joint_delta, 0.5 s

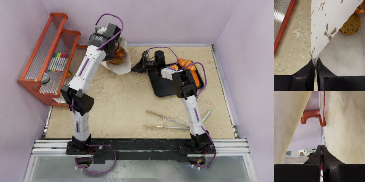R joints 20 150 105 30 -64 76, 484 48 79, 9 99 -12, -2 -11 -99, 0. L joints -24 115 132 -80 -32 -37, 424 194 266, 55 33 -77, 39 -91 -11, 4. Camera -155 24 977, 47 -1 -88, -1 -100 0

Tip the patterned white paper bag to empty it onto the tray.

R502506503509507516500 L501497520483492494496
